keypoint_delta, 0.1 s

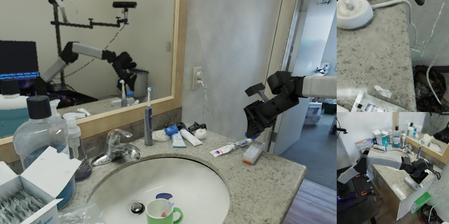R 331 325 701, -45 72 52, 72 -5 69, 52. Camera 396, 1 34 94, 100 -4 0

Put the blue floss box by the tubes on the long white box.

R528494500485490483464492490
